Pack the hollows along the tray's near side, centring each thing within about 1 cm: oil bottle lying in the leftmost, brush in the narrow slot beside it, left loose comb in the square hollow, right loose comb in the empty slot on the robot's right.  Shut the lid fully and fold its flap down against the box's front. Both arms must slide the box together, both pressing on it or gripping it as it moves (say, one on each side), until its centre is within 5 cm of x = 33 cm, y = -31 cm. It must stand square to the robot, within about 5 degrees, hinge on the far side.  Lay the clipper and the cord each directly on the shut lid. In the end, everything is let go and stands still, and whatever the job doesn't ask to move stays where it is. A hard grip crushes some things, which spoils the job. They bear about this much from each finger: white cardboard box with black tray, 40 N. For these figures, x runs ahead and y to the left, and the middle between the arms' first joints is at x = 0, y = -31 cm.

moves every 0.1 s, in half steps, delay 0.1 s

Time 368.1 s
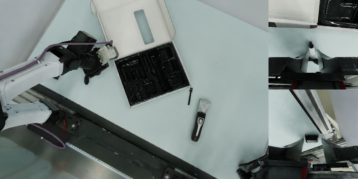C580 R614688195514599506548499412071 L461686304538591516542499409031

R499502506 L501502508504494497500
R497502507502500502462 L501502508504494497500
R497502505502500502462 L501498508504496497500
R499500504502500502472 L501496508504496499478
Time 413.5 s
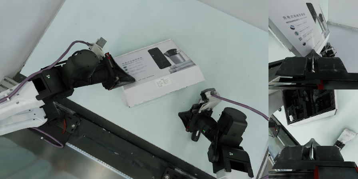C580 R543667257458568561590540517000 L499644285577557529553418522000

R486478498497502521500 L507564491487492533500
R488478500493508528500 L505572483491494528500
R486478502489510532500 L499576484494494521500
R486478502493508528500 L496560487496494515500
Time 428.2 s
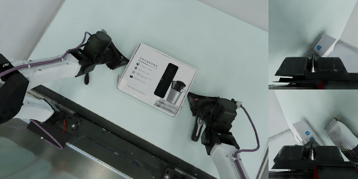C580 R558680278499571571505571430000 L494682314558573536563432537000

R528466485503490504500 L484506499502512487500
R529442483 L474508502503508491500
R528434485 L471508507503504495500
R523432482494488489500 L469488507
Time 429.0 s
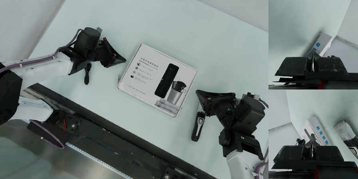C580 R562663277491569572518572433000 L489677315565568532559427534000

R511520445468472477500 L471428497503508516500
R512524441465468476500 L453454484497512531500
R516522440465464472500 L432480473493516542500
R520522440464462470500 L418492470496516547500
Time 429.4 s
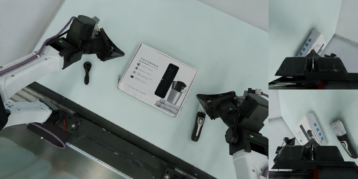C580 R561661272487577563538563432000 L487663316564571530565430529000

R521530435462462468540 L402506464497516551500
R523536431460462468540 L398514463497518553500
R522536429458462467540 L399512465499518553540
R523532431460462466524 L399508469501520553540
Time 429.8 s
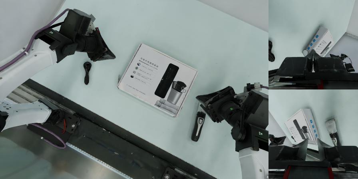C580 R562661267487583554556551435039 L478663313552582524578443525003

R521532431459460464520 L399506467501520553535
R519530432459460464511 L399504469501520553500
R521530431459460464500 L399510469501518553500
R523528433459460464500 L400514471501518553500
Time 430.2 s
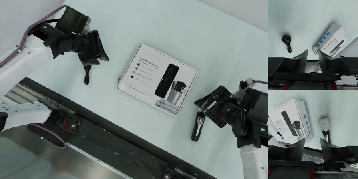C580 R563663261491591540576532443060 L466665308534592518592463515041

R523528435460462466500 L404520472503518550500
R524526439462466470500 L411518477502516546500
R523524443465470474500 L422516483503514540500
R522518454472480480500 L439512486503510530500
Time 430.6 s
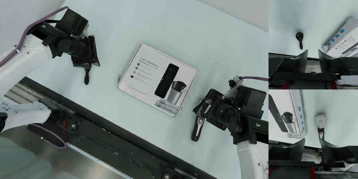C580 R563665256496595531587518454060 L458667305520597515597478508041

R521516460475484482500 L445512487502508526500
R520514464477488484500 L449514486502506524500
R520512464477488484500 L450516482500506524500
R519512466477488486500 L450518480500504524500
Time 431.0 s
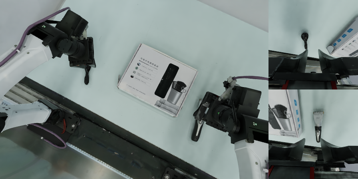C580 R564666253499597525592511461060 L454668305513598516599486503041

R519512466477490486500 L452518480500504524500
R519512466477490486500 L452516482500504524500
R519512466477490486500 L454514482500504524500
R517512469480492487500 L459510485499504520500
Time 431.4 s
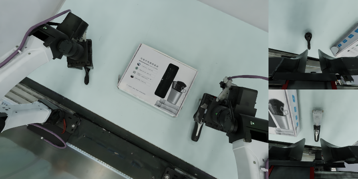C580 R564666251502598522594505467060 L451670304507598516600493501041

R518510473482496491500 L465510484499502516500
R516510475483498493500 L467508483498502514500
R516510475483500493500 L469508485498500514500
R516510475483500493500 L471508485498500513500
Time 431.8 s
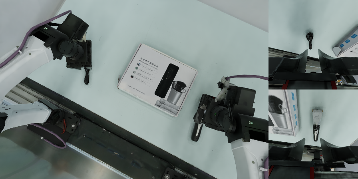C580 R565666250504598520595503469060 L450671304506599516600494500041

R514508477485502494500 L471506485498500513500
R511504484491502495500 L475506486498500511500
R507500491 L483500493499500508500
R506498497 L491500497
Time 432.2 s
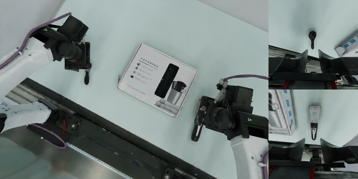C580 R566668248506599514595499469060 L447671302501599515600499500041

hold
hold
hold
hold
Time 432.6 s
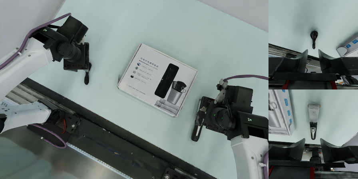C580 R566668247507599513595498469060 L446671302499599515600501500041

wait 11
R509516519 L504526497500502498500
R520536533 L507554495500506498500
R520542531 L507572495
R512546524 L509572503
R504548511 L512558512
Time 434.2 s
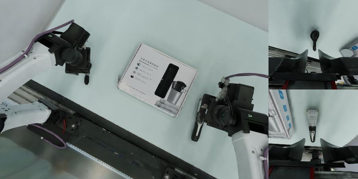C580 R569671251507599515594498467060 L446680299498599513600502498041

R501556504 L511546516505502495500
R499572494494496501500 L511532514506502497500
R496584489492496503500 L508522511
R496576490492496503500 L506514509
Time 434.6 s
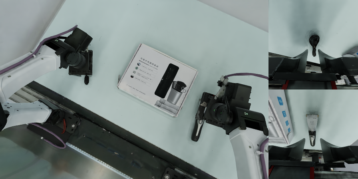C580 R570675252508598517595498468060 L446685300499599515600501498041

R497564492494496503500 L505510505
R497546494 L502508502
R495538493 L500508500
R494532489494498503500 L500508500
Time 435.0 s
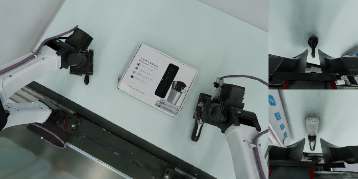C580 R570681253508598518595498469060 L447685301500599516600500498041

R493530485492498503500 L500506500
R493530481490498504500 L500504500498502500460
R492530479490498504500 L500502500500502498460
R492530479489498504500 L500500500500500498471
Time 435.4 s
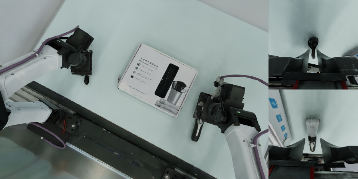C580 R570682254508598519595498469060 L447686301500599515600500498019

R493526481490498504500 L500500500500500500493
R494516489494498503460 L500478500500500500493
R497504494498500500460 L498456500500500500493
R498498500500500500470 L498436500
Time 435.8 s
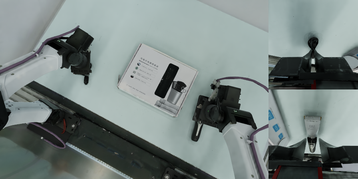C580 R569685251506599514595498469042 L447686301500599515600500497008

R500498502500500498486 L501418504
R502468502500500498485 L503414506
R502440502500502498485 L500422502
R502418500 L495434497
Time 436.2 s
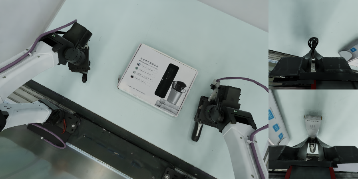C580 R569685251506599513595498469035 L448678302500599515600500497008

R503418504 L495450495
R501418504 L495452497
R500422498 L498454498
R499424496 L498454502
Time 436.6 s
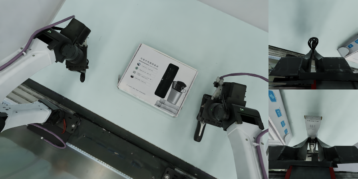C580 R569678251506599512595498469035 L447673301499599513600501497008

R500428500 L501456504
R500434498506500499490 L500460502
R500440498506500499490 L500462502
R500444498506500499490 L501464504
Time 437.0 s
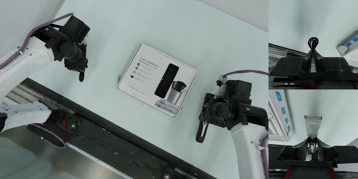C580 R569672251505599511595498469035 L447670301499599513600502497008

R500444500506500497490 L501462504506498497493
R501442504508500497490 L501464506506498497493
R501444504508500497490 L503464504506498497493
R502450502508502497490 L503468504506498497493
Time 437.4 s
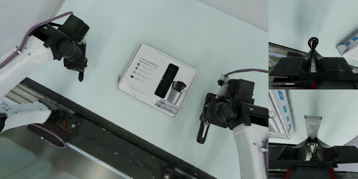C580 R569670251505599511595498469035 L447669301499599513600502497008

R502456502508502497490 L503470504506498497493
R502460500508502497490 L503472504505498495493
R502462502508500497490 L503474506505498495493
R503462504508500497490 L503474506507498495493
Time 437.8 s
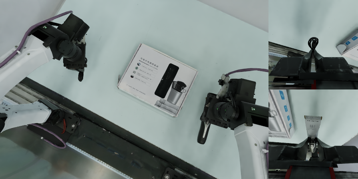C580 R569669251505599510595498469035 L447668301499599513600502497008

R503462504510500496490 L503474506507498495493
R503466506508502497490 L503476506506498497493
R500476502506500499490 L501484504
R500492500 L500496500
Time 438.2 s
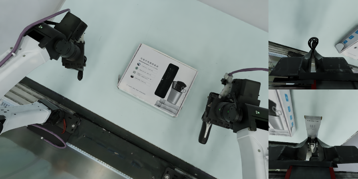C580 R569664252506599514595499469035 L447665301500599515600500497008

R500504498 L498504498
R500508498 L500506498
R500508500 L500506498
R500508500 L500504498
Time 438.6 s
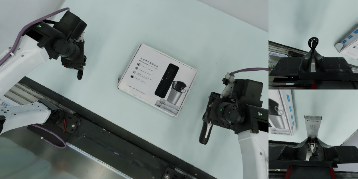C580 R569663251506599515595499469035 L447665301500599515600500497008

R500508500 L500504500
R500508500 L500504500
R500506500 L500504498
R500506500 L500504498
R500506500 L500504500
R500506500 L500504500
R500506500 L500504500
R500506500
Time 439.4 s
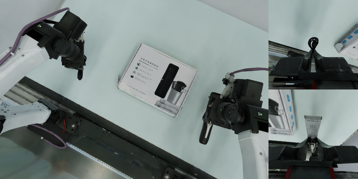C580 R569663251506599515595499469035 L447665301500599515600500497008

R500506500
R500504500
hold
hold
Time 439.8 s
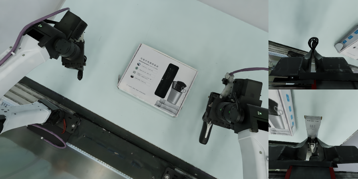C580 R569664251506599514595499469035 L447665301500599515600500497008

hold
R482500523500504500490 L526500500500508500493
R461498545500508500490 L555498501500514500493
R444494566500512500490 L579494501502518498493
R452484563504512497490 L568486508504514497493
R452474563508516497490 L569482510505512495493
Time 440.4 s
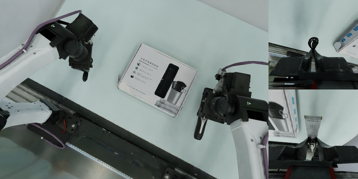C580 R563666257505599512595499470035 L454666300500599512599502489008

R455474558506518497490 L571482512505512495493
R447474570504520497490 L585482510505516495493
R455480555502516498490 L568486505504512497493
R452484551500518498490 L568484505504512497493
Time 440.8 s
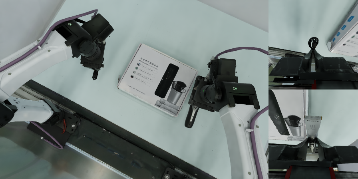C580 R556665267506599514594499465035 L465665301502599513598501482008

R451484547499518496490 L570484506504512497493
R446484562499520496490 L584482506504516497493
R456486548502516498490 L565486503502514498493
R462496537500516498490 L565486501502514500493
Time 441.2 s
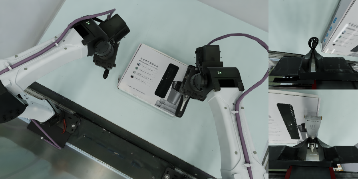C580 R549665276507599514592499461035 L477664302504599514597500474008

R470504527499516496490 L567486503502516500493
R469504534499514496490 L582484504502518500493
R473508529501510496490 L591494500502522498493
R482508515502508498490 L589500497500522500493
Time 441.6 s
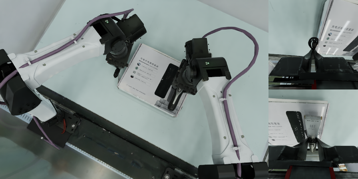C580 R544669281508599512590498457035 L488664302505599514594500467008

R493504505504508497490 L581504498500522500493
R497502505504506497490 L569510498500520500493
R497504505504506497490 L557518498500518500493
R497504505504506497490 L534520498502514500493
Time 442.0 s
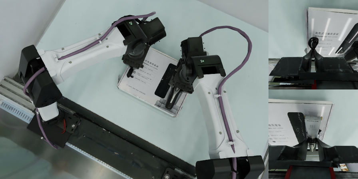C580 R543670282508599511590498456035 L501667302506599513591500458008

R497504505504506497490 L520518499502510500493
R497504505504506497490 L512510500504508497493
R497504505504506497490 L509506503503506495493
R497504505504506497490 L504506499502506498493
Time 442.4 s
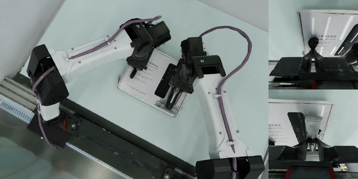C580 R543670282508599511590498456035 L503670302506599513590501456008

R497504505504506497490 L504504499
R497504505504506497527 L504500499
R497504505504506497527
R497502505504506499524
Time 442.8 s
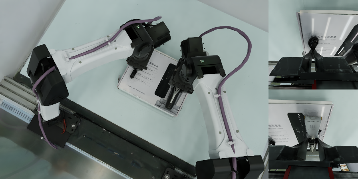C580 R543670282509599512589498455048 L504670302506599513590501456008

R496496503
R498476500 L502500500502504498535
R499458496 L502500500502504498535
R501440496 L502500500502502498530
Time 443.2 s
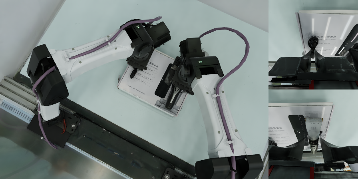C580 R542671283509599513588498453061 L504671302506599513589501455040

R500426498 L502496498
R500424490 L500464498
R502428477496498499500 L498436498
R504432455497498494500 L489406496
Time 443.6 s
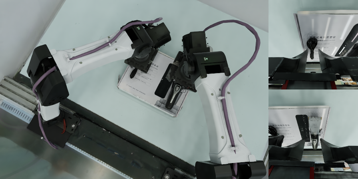C580 R542662285509598516588500452061 L504670302507599514589500454042

R504426440503498493500 L483386493506498497500
R504426440507498493500 L464402482506498499500
R505428446509498494500 L453418476508498499500
R507440458507498495500 L454426478510498496500
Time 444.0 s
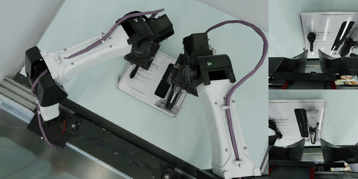C580 R542655280511598518588498453061 L504659302509598515588499453042

R508464466 L459438485511496496500
R506478466497498496500 L464454490510496500500
R505480469 L469468495508496501500
R505476469 L471474495507496503500
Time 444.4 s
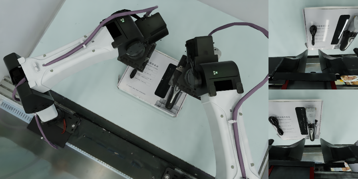C580 R542651277513597520588498453061 L500651299512598518588498452042

R503470473502498498500 L471472495506496501500
R505470473 L473466497508494499500
R505470471 L471464497508494499500
R504474475 L475470498508494499500
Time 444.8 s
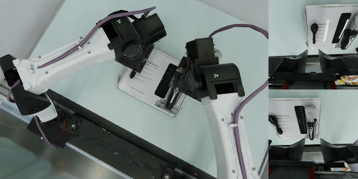C580 R543650276514597521588498453061 L498650298512597519588498452042

R504478477 L480476499506496501500
R504482477 L482484499506496501500
R503482479 L484486501504496501500
R503482479 L484486501504494501500
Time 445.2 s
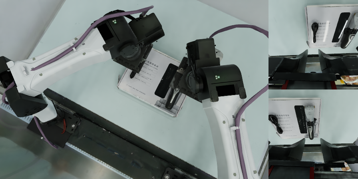C580 R543649276514597522588498453061 L497648297513597520588498452042

R503484481 L486482502506494501500
R502488487 L486482502504496501500
R501494494 L490486502
L496492501
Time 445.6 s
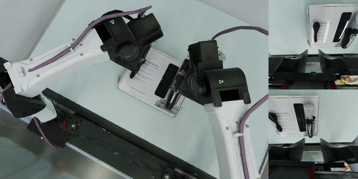C580 R543646273514597522588498453061 L496647297511597522588500453042

R500504502 L500496502
R501504504 L505498503
R501504504 L505498503
R501504504 L507498503
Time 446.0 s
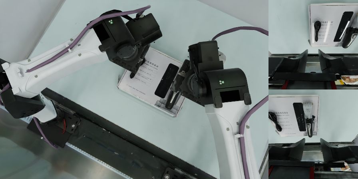C580 R543646273514597521588498453061 L495647297511597522589501453042

R501504504 L505498503
R499504504 L504500501
R499504504
R499504504 L502504500
